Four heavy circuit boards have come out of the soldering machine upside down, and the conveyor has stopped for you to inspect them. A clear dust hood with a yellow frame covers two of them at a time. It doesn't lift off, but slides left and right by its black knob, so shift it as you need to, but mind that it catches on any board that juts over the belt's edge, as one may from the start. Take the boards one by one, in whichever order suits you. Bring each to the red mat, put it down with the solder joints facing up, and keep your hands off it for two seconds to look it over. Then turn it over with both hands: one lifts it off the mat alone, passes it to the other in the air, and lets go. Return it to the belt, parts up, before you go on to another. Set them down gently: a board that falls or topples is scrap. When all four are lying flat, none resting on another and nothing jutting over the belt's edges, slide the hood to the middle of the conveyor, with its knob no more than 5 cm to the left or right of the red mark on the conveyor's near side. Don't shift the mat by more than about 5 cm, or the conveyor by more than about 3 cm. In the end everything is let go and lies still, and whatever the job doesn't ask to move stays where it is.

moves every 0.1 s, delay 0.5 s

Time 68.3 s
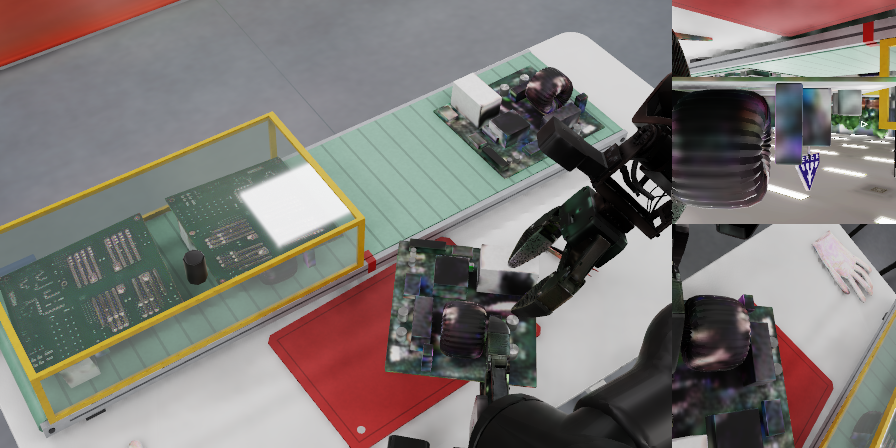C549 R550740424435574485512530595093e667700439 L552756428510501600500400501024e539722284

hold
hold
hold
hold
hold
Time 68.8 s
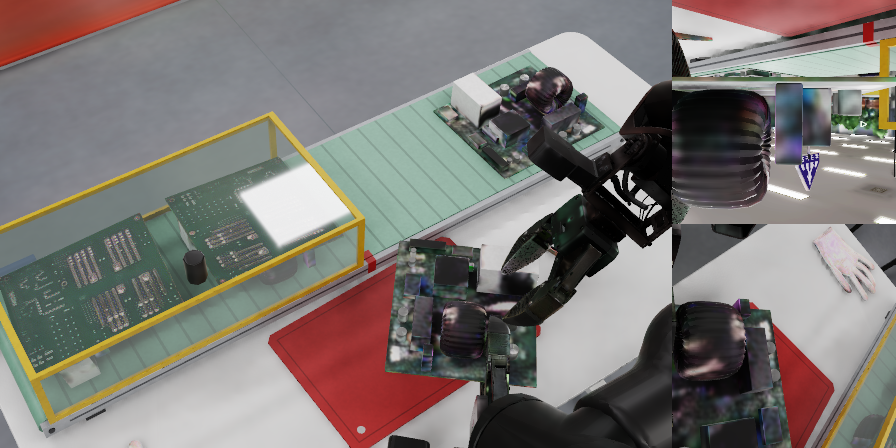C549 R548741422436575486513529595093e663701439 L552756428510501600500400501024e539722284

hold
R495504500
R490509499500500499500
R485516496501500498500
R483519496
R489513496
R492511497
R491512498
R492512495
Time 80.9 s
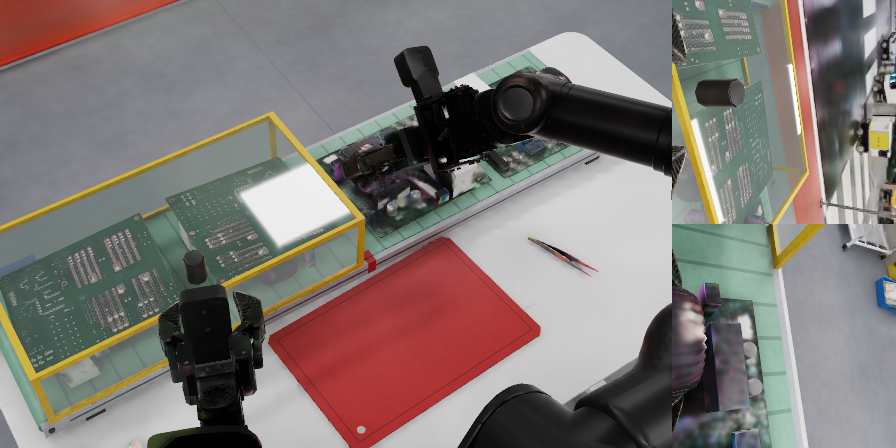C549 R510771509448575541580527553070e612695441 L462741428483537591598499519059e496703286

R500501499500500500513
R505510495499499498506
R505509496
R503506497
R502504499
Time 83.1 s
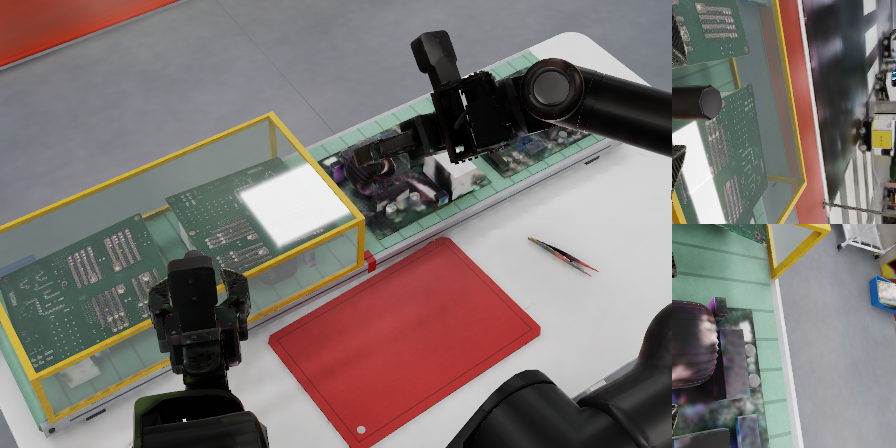C549 R516759505448574543581527553084e625697444 L457743440483537591598500518056e491707298

R516479475512495505500 L500501501499499500467
R512488480508496503500 L500501500500499500475
R508491479509494502490 L507500503500500500490
R508491476514492502490 L511500506500501500491
R509494470515489502485 L523500514500501499491
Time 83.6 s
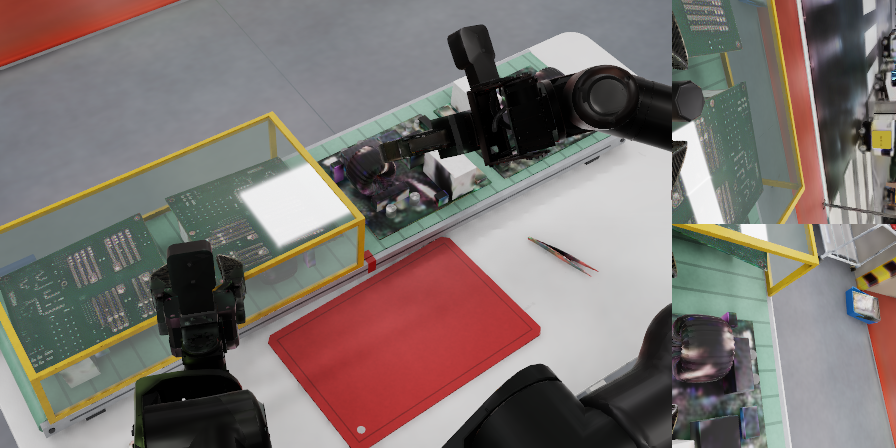C549 R524747497443566549578526556084e641701444 L456745446483537591598500518048e491710304

R508495468515488502489 L532500520
R507496475512491501488 L537500522
R505498479509493501492 L536500522
R504497485508495501495e512503493 L534500520
R503500489505496500500 L534499520
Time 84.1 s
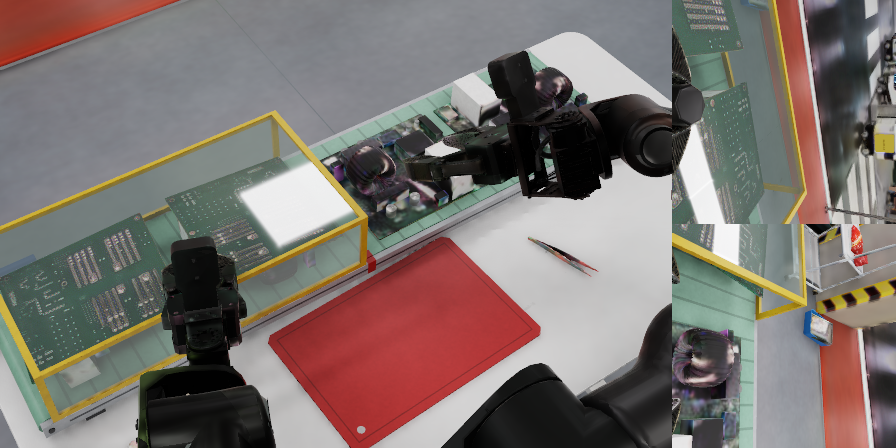C549 R529740487434551555570516570076e656703440 L457746447482538591598501519028e491711306

R502499492503497500500 L534500520
R502497496503498500500 L533500520
R501499496 L534499520
L534499521e516513520
L533500520e517512520
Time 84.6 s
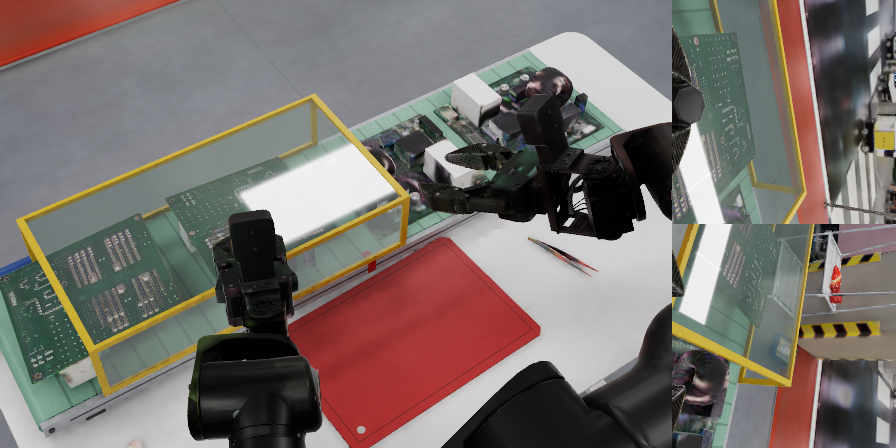C549 R532738477426539554560502580062e665704437 L473746457482538591598500520028e495717314

L533499520
L532499520
L530500518
L520500512
L517500510
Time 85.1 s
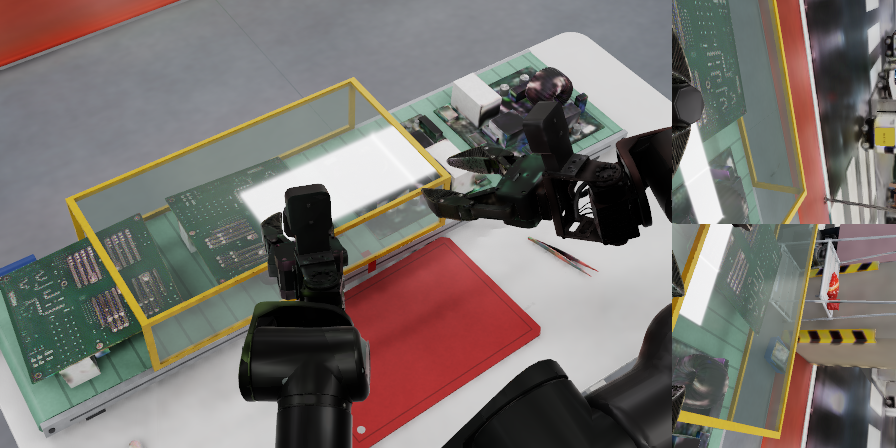C549 R533738475424538554558499582062e667703436 L488746467482538591598500519028e501722323

L517499510
L516499509
L513500507
L512500506
L510500506
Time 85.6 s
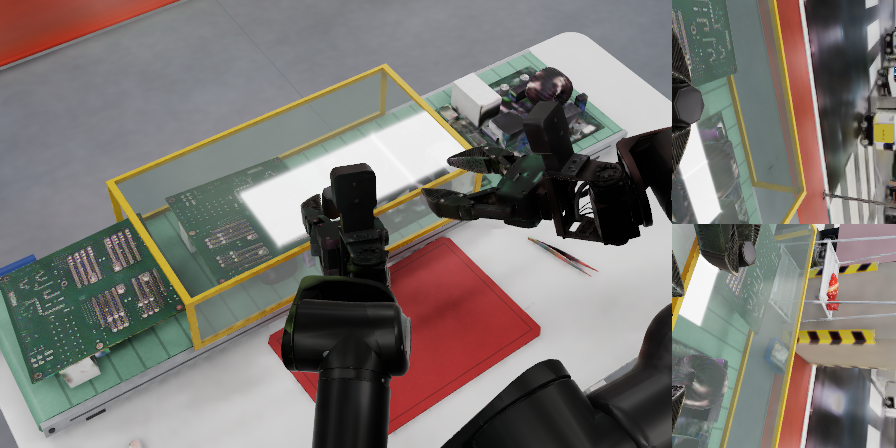C549 R533738475424537554558499582062e667703436 L500746474482538591598500519028e507726331

L510500505
L509500505
L509500505
L508499504
L505500503500501500514
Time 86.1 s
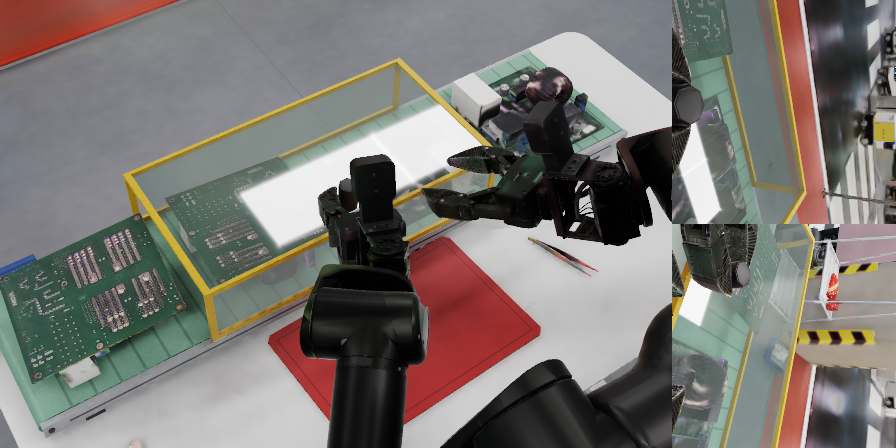C549 R533738475424537554558499582062e667703436 L505746478482538591598500519028e509727335

L504500502501501500513
L503499501501500500510
hold
hold
hold
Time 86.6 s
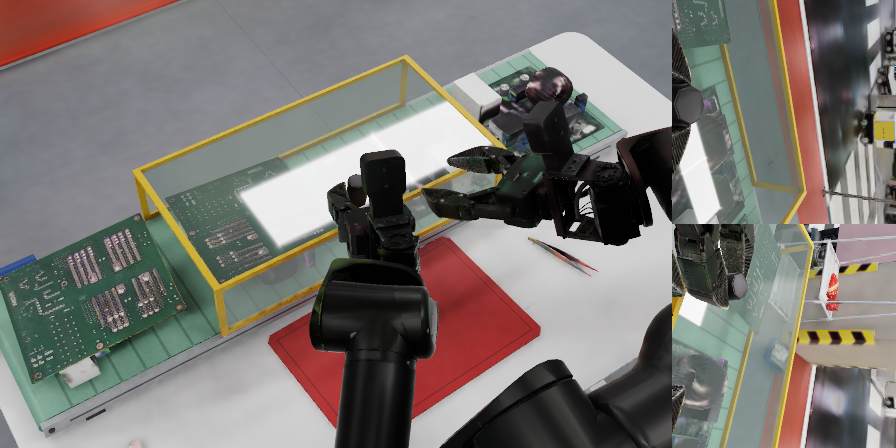C549 R533738475424537554558499582062e667703436 L508746479482538591598500519029e511727337

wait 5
L502498494
L503495488
L500493476500500500509
L498490468500500500509
L496493475500500500506
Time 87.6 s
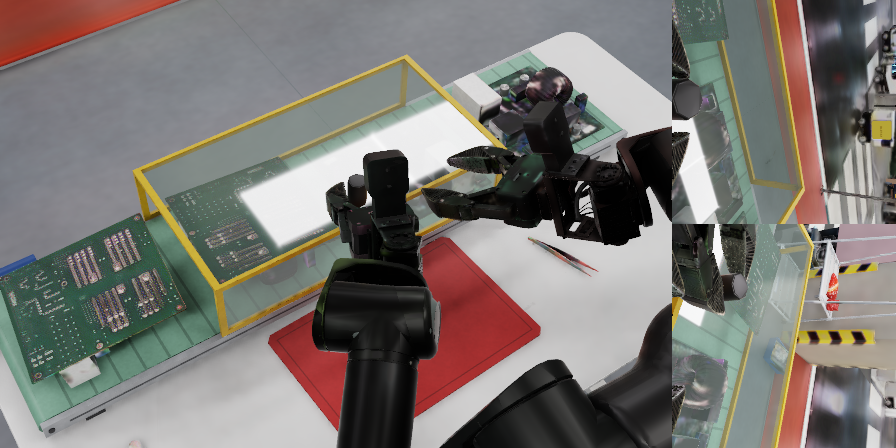C549 R533738475424537554558499582062e667703436 L509746480482537591598500519040e511727336

R494501499 L491495476
R489502497 L486497470500500501500
R489502497 L485497470
R480504496 L483499474499500505500
R470506494 L477502475499501509500
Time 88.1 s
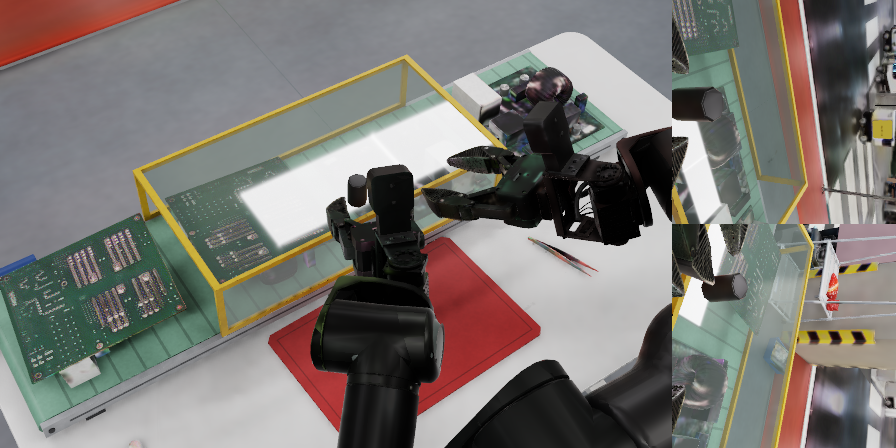C549 R533738475424537554558499582062e667704436 L510743470483537591598500519047e509727328

R471506493 L479502479500501508500
R473508499500501500495 L477505480499500511500
R470509503500501500495 L474506481498501515500
R476507502 L480506486498501512500
R481507508500500500493 L480507485499501512500
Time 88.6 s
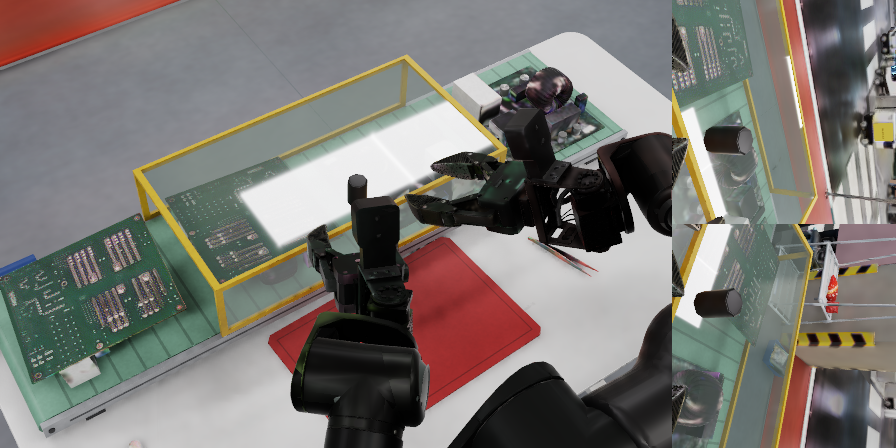C549 R525739473424537553557499582062e660707436 L502742456481537591598505518048e504723315

R480509514500500500494 L475509482498501515500
R485507512500501500495 L479511484497501511500
R491504509e488504496 L479508485498501512495
R492504507 L473508482498501516495e494486485
R495504506 L478510485498501512500e496490489
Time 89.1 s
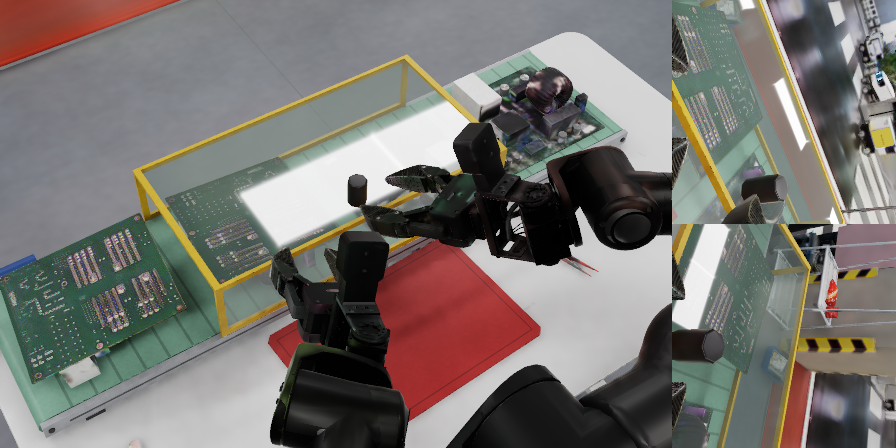C549 R511743472424537553557500582058e646711435 L490743448474533591595527517048e498716304

R498502503500500499465 L478509485498501511500
R499499502500500500465 L472507482498501515500
R499499501500500500474 L477508484498500512500
R502499501500500500490 L477509484498500512495
R506499503500500500491 L473508482498501515495
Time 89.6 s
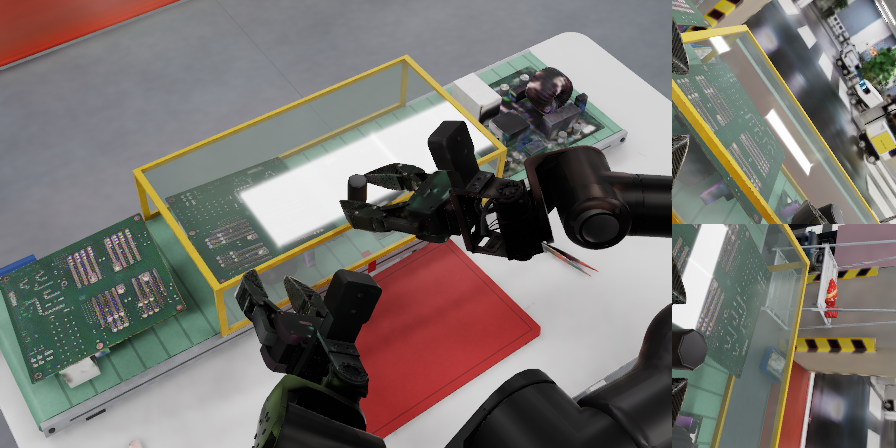C549 R505746476424537553558500582053e640712434 L479747440468528590585550515044e493708297

R507499504500500500491 L477509484498500512500
R515499509 L478509485498500512500
R524499515 L474508483498501515500
R521500513 L476509484498501512500
R522500513 L479508486498501511500
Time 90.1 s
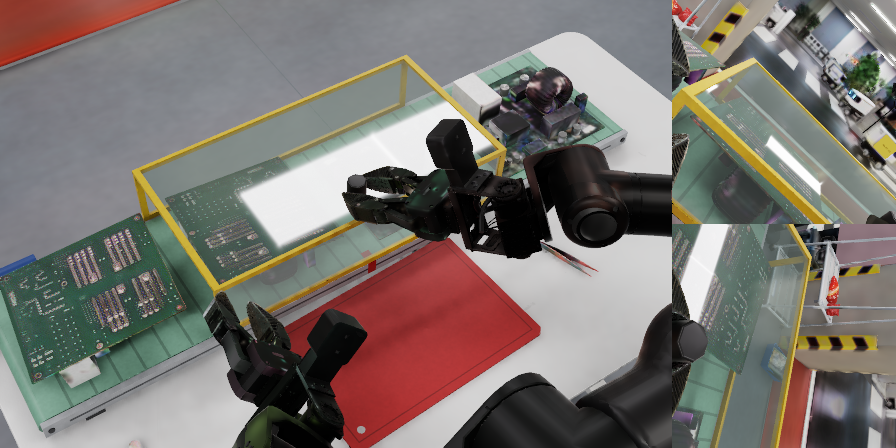C549 R506746477425537554558500581028e640712435 L467749432463522590571569512041e490702293

R528499517 L477507485498501513500
R531499519 L476508484498500513500
R530499519 L476508483498500513494
R530499519 L475508484498501513493
R530499519e524495496 L474507484498500513495
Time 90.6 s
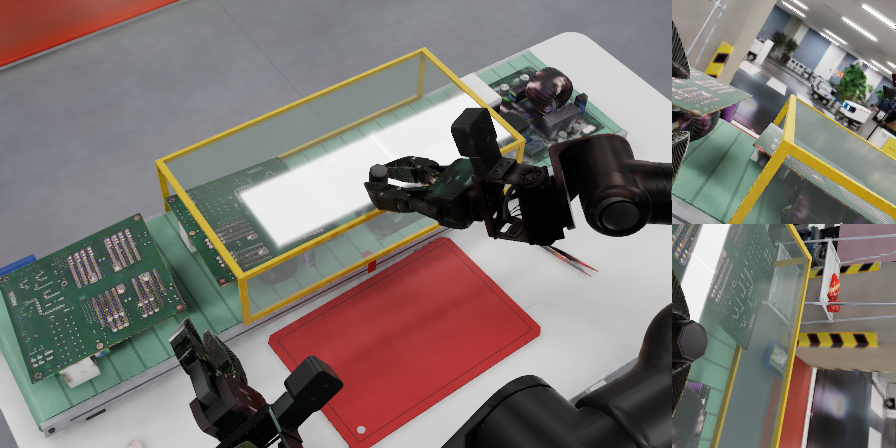C549 R514746482424537554558500582028e648710436 L456752424460514591553584510039e487698292

R531499520e523495495 L477507486498500512500
R532499521 L480508489498500510500
R531499520 L481508490499500509500
R531499520 L486506494499500506500
R532499521 L490506496499500504500
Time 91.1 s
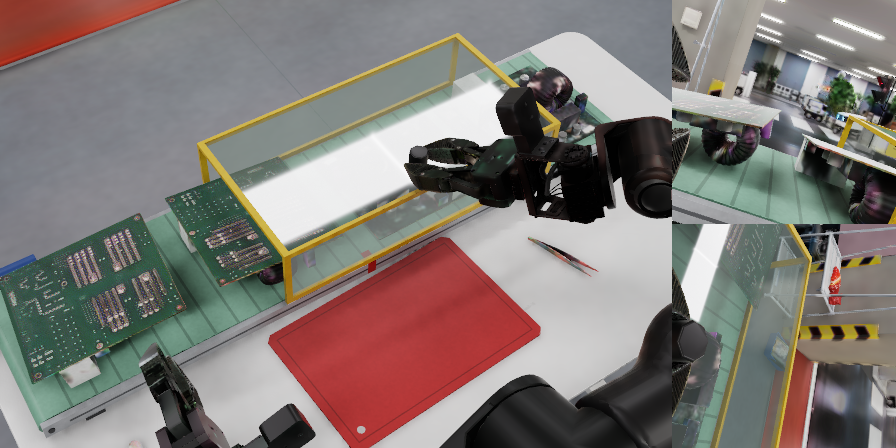C549 R529746492424537553558500582028e660706437 L444756417459507591531595507034e486697292

R531499520 L494504499e504508502
R531499520 L496503499
R532499521 L496500499
R522499515 L498499499
R514499510
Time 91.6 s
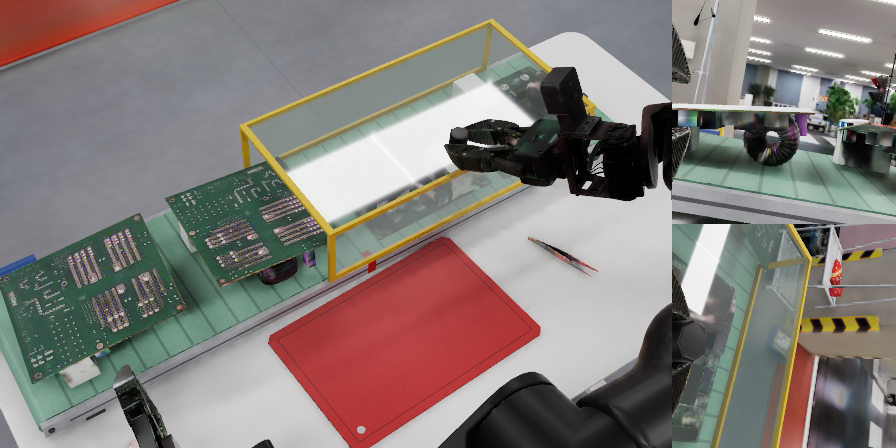C549 R544746501424538553557500582028e671702435 L436759412458502591516599505033e487699293

R512499509
R510499508500501500514 L498499500
R506499505500501500512
R503499504500501500510
R502500502
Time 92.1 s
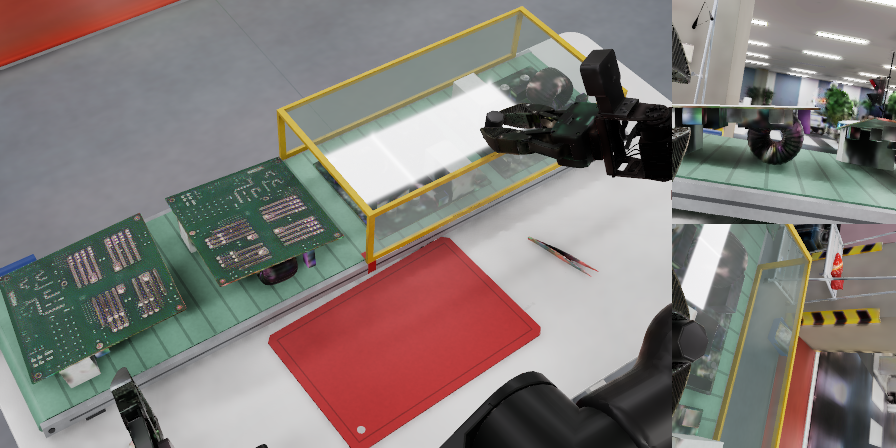C549 R556746509424538553557500582028e678697435 L435760412459502591515599505033e488701294

R502500502
R502500502
R502500502
R505497498
R509494495
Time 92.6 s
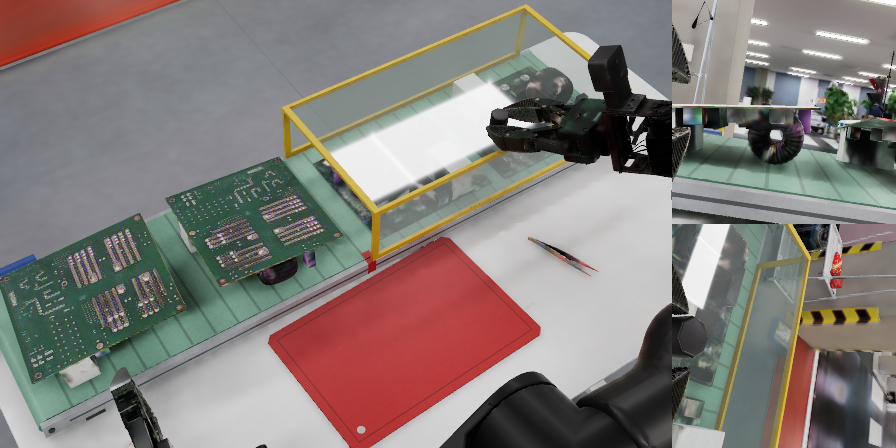C549 R558746510424537553557500582039e680696434 L435760411459502591515599505033e488700294

R515487489501500500506
R519484486501500500506
R513488488
R510490489500499500505
R510490490
R509491492e511492494
